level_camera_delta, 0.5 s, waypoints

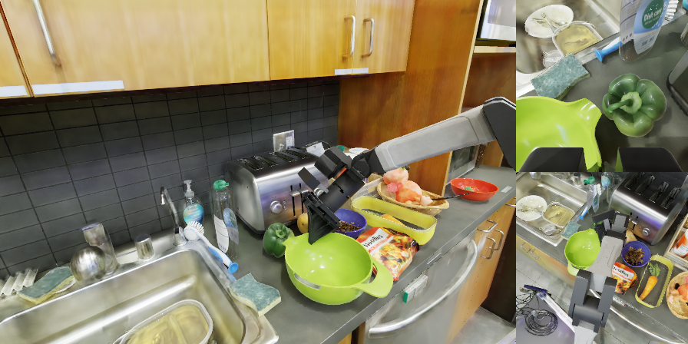R 116 397 552, -73 67 -11, -6 9 99, 4. Camera 469, -2 34 94, 100 7 0

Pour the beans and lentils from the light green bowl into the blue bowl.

R486502476500490502496
